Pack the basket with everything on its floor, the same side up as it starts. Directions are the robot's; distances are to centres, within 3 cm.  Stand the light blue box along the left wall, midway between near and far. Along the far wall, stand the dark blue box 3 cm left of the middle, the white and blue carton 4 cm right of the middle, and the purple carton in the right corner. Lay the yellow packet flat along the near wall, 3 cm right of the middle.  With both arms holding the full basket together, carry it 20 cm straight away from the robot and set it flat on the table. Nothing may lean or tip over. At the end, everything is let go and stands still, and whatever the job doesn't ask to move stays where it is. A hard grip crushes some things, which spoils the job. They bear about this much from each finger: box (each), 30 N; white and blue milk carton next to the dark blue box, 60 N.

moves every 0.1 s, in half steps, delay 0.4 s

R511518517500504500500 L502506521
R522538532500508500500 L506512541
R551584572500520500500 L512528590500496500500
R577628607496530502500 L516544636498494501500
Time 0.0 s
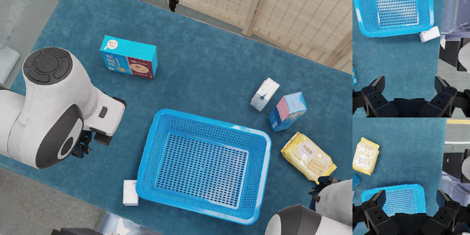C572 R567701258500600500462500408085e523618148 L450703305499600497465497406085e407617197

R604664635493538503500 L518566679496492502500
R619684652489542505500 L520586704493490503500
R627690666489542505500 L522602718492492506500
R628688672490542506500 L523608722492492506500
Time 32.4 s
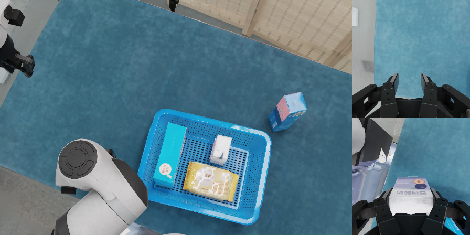C572 R456733280501600501504499600060e523613202 L398707346500600500597500476040e414609232

R683500539493510505490
R680508536492510508490
R673506536494510507490
R670502538497508508490
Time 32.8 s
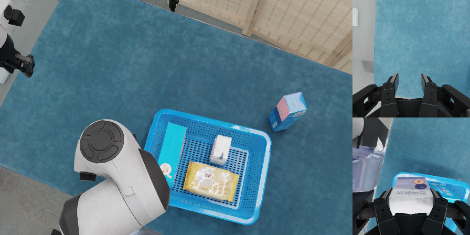C572 R478716287503600503509497600060e526610186 L398707346500600500597500476040e414609232

R668508540499508507490
R670518544498508505490
R661540543499508503490
R649562546499506503490
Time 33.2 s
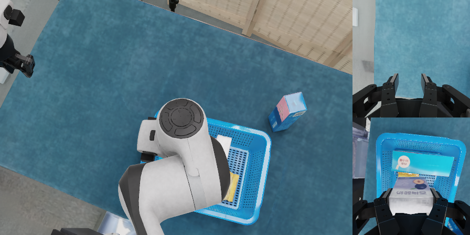C572 R508718293502600500518499598060e529609185 L398707346500600500597500476040e414609232

R605564539
R568558533495498504490
R528540525495496504490
R505520522497494503490
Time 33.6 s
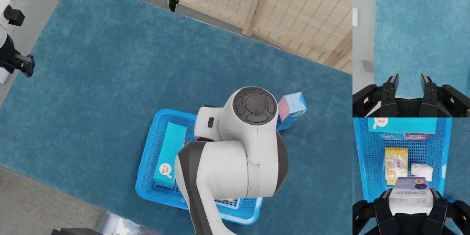C572 R531719298502600502525498597060e532609187 L398707346500600500597500476040e414609232

R498506520497492503490
R498502520499492503490
R497502519499492503490
R496504517497492503490
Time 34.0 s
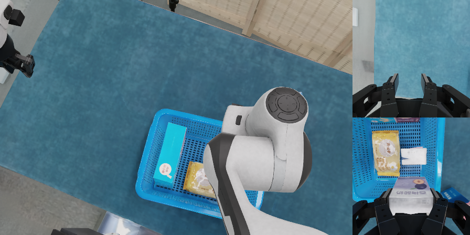C572 R543726300501600501528499596060e535610193 L398707346500600500597500476040e414609232

R498506516497494503490
R496506512
R499506507
R498504501
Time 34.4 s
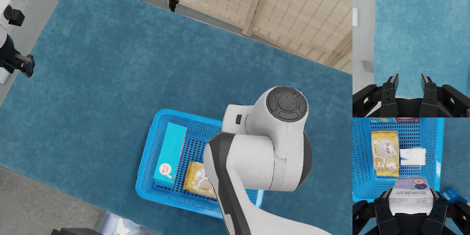C572 R543726301501600501526498597060e535610195 L398707346500600500597500476040e414609232

hold
R498496496
R498496494
R498496496
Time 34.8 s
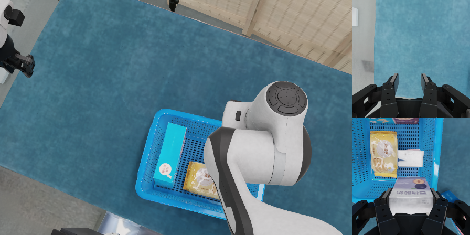C572 R543727303500600500524500597060e536610197 L398707346500600500597500476040e414609232

R498496496
R498496496
R498496496
R498496496
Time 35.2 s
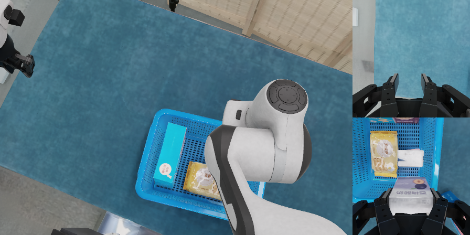C572 R543727303500600499524501597060e536611198 L398707346500600500597500476040e414609232

R498496496
R498496496
R496516495
R491536495501502497490
R491582495
R493626499
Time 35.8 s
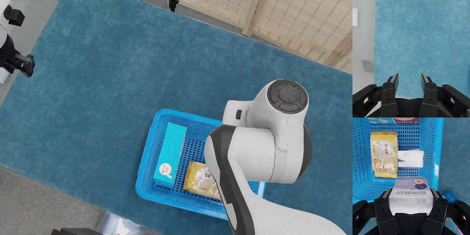C572 R543727303499600500525501597060e536611198 L398707346500600500597500476040e414609232

R496650502
R500660504
R501634508
R502604510
R505574511
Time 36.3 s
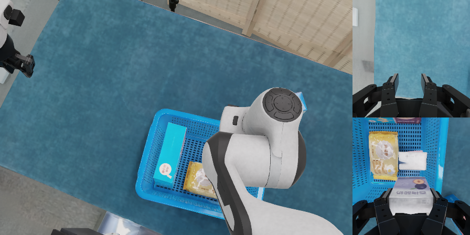C572 R542735302499600501524500597060e537611200 L398707346500600500597500476040e414609232

R506552510
R507538512
R507532512
R506526510
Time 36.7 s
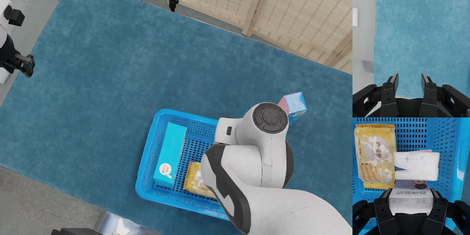C572 R541754301498600499524501597060e541615212 L398707346500600500597500476040e414609232

R506524510
R506522510
R506522510
R506522510501502497514
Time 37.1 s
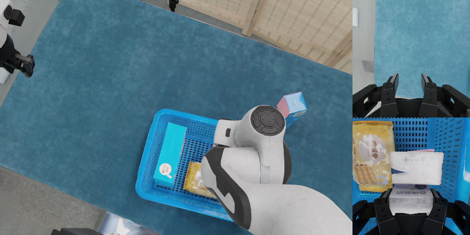C572 R541757301498600499524501597060e542616215 L398707346500600500597500476040e414609232

R506522510501502497513
R506502508501502497513
R503478507499502498508
R500428504
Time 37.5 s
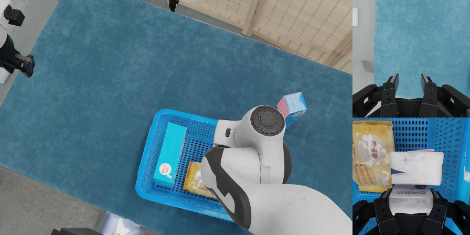C572 R541757301499600500525501597060e542616215 L398707346500600500597500476040e414609232

R500384500
R513344505500516500500
R525318513503530501500
R549312529503556501512
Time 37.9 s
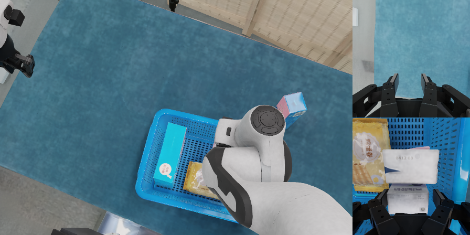C572 R542757303500600500525500597073e542616215 L398707346500600500597500476040e414609232

R572320544503576501512
R587352559503590503512
R595382571502598504500
R595434577500600504500
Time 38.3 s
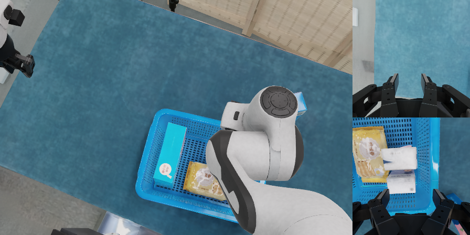C572 R547734308502600501538498593073e540613206 L398707346500600500597500476040e414609232

R595472584499600503500
R583504580496586502500
R570518575496574502500
R542518554495550504500
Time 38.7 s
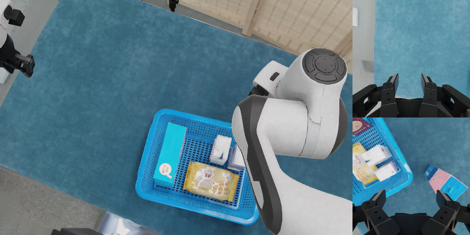C572 R561713316504600504573494568085e540612202 L398707346500600500597500476040e414609232

R521508535495530504500
R502498514494514502500
R493492503496506502500
R490490496
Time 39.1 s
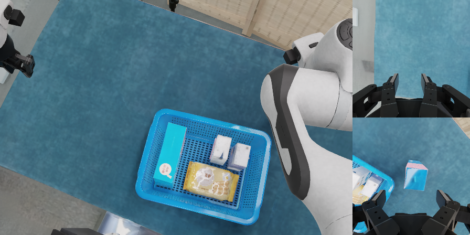C572 R576712328506600503597493525085e546616212 L398707346500600500597500476040e414609232

R487492495
R488492492
R488494492
R487494495
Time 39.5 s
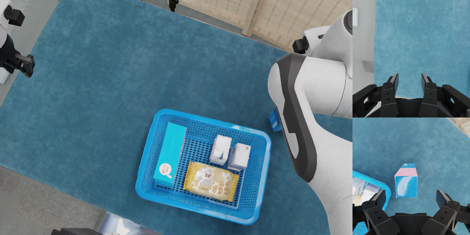C572 R578712331505600502598494519085e548618217 L398707346500600500597500476040e414609232

R488494496
R488494498
R492496497
R497498497
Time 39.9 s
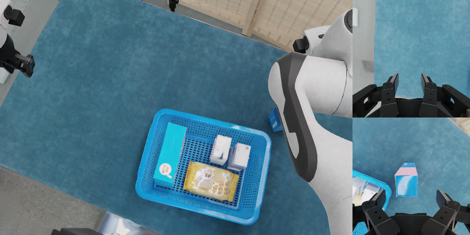C572 R578712331505600501598495519085e548618217 L398707346500600500597500476040e414609232

R498498496
hold
hold
hold
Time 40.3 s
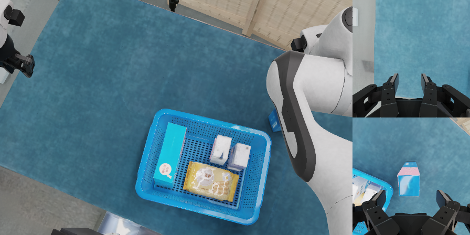C572 R577712331505600501598495519085e548618217 L398707346500600500597500476040e414609232

hold
hold
hold
hold
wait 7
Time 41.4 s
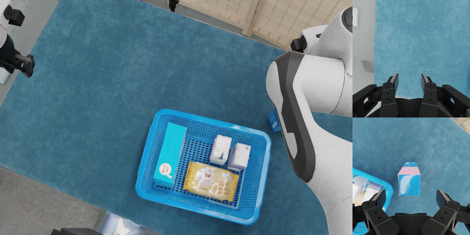C572 R576711330505600501598495519085e548617217 L398707346500600500597500476040e414609232

hold
R501518502
R501536502
R502574504
R502608506
R505612507
R506606510
R510576513
R511546515
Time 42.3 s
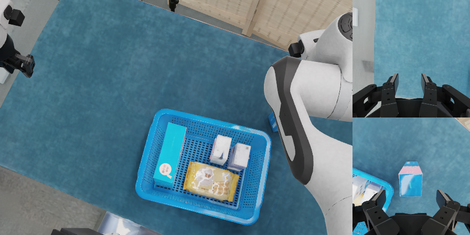C572 R576716329505600501598495519085e548618217 L398707346500600500597500476040e414609232

R511522515
R511510515
R510506513500500496460
R510508513500500496460
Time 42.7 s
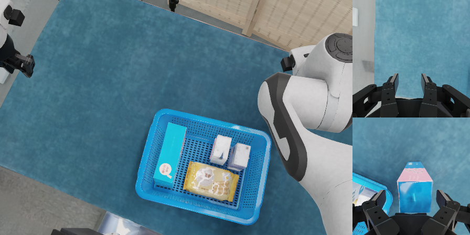C572 R575731328503600501598497519085e549620221 L398707346500600500597500476040e414609232

R510508513500500496460
R510508513500498496474
R510508513501498497489
R505508511
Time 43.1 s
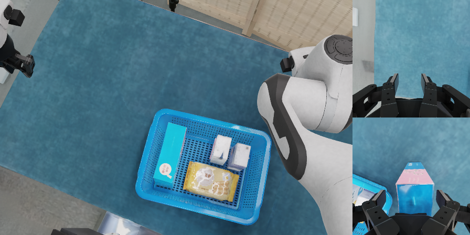C572 R575731329503600501598497518069e550620221 L398707346500600500597500476040e414609232

R505502511
R504498509
R503460507
R502424504
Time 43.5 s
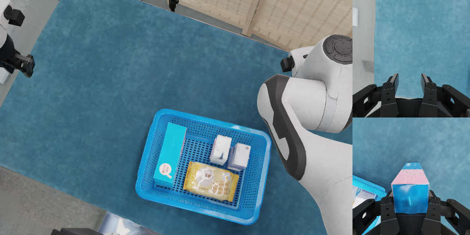C572 R576731329505600501598495519043e550620221 L398707346500600500597500476040e414609232

R498376501
R494338496
R464312482498504501500
R434304471499510503500
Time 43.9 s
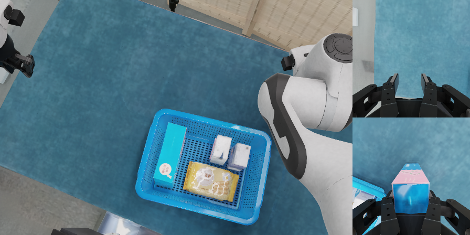C572 R577729331505600502598495519043e550620221 L398707346500600500597500476040e414609232

R380330457500518504500
R339358446500526506500
R311410436500530506500
R301450427500534506500
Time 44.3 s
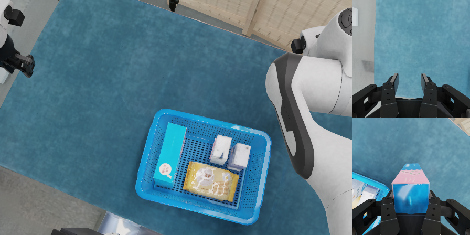C572 R577707331507600501598493516043e547617216 L398707346500600500597500476040e414609232

R302482420499534507500
R308496413498536505500
R321498414498534505500
R331494417498534505500
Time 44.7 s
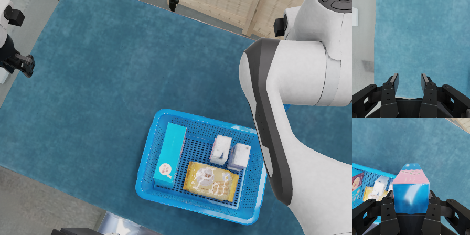C572 R556690328508600501600492503043e541613208 L398707346500600500597500476040e414609232

R368490427498526505500
R403490439498520505500
R448490452498512505500
R478490464498506505500
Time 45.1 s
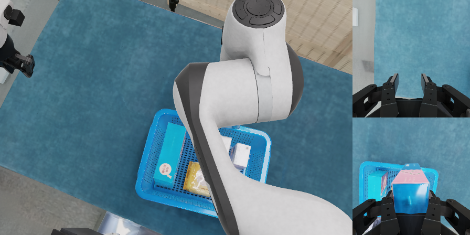C572 R524690319508600500598493483043e534611201 L398707346500600500597500476040e414609232

R493492468498504505500
R496490469498502505500
R496490469498502505500
R497490471498502505500
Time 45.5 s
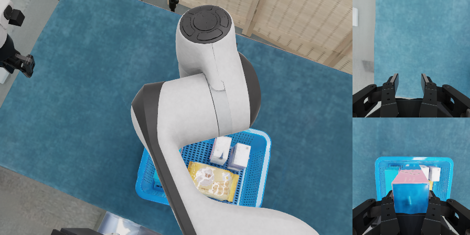C572 R512690315508600500597492476043e532611198 L398707346500600500597500476040e414609232

R497490473
R500492480
R502494488
R500500496
